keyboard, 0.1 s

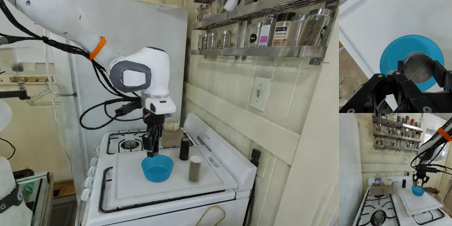R -45 337 544, -2 100 1, 29 -1 96, 45. Camera 504, 1 33 94, 100 -4 0

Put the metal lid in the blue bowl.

> f8 x40
